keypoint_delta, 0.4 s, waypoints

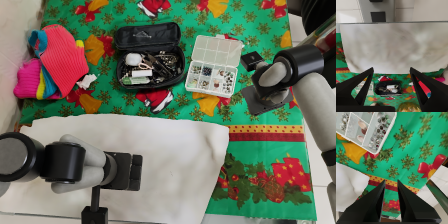R 191 659 235, -2 100 5, 95 0 32, 28. L -152 573 58, -1 100 4, -100 -1 7, 89. Camera 722, -6 95 32, 100 6 0

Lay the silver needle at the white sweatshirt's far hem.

R496525513504500512500500494
